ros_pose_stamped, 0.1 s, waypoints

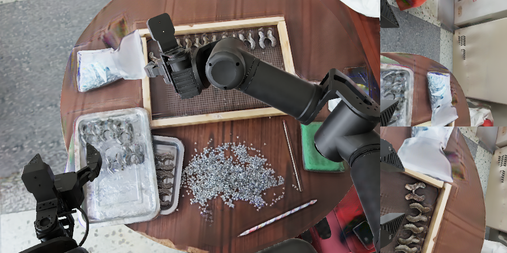R 628 -68 94, 56 4 -83, 8 -100 0, 70. L 481 237 139, 81 -10 -58, -14 -99 -2, 108. Camera 165 46 1031, 27 -11 -96, -37 -93 0
right_pose: {position: {x: 0.6279, y: -0.0684, z: 0.0945}, orientation: {x: -0.955, y: -0.037, z: -0.294, w: 0.010}}
right_gripper: {position: 0.0698}
left_pose: {position: {x: 0.4814, y: 0.2375, z: 0.1390}, orientation: {x: 0.886, y: -0.068, z: 0.459, w: 0.024}}
left_gripper: {position: 0.1078}

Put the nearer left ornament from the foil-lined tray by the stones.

right_pose: {position: {x: 0.6266, y: -0.0685, z: 0.0927}, orientation: {x: -0.955, y: -0.038, z: -0.293, w: 0.009}}
right_gripper: {position: 0.0703}
